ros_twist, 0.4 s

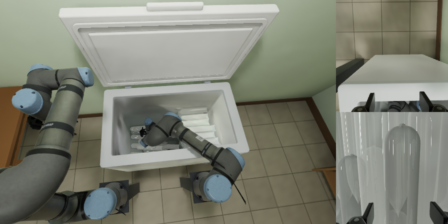R 418 56 80, -42 -1 -91, 90 -11 -42, 76. L 351 409 910, 0 0 -100, 100 0 0, 64. Camera 78 1 1688, 38 -9 -92, -11 -99 5

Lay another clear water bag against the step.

right_twist: {linear: {x: 0.000, y: -0.001, z: -0.013}, angular: {x: -0.01, y: 0.00, z: 0.00}}
right_gripper: {position: 0.050}
left_twist: {linear: {x: 0.000, y: 0.000, z: 0.000}, angular: {x: 0.00, y: 0.00, z: 0.00}}
left_gripper: {position: 0.064}
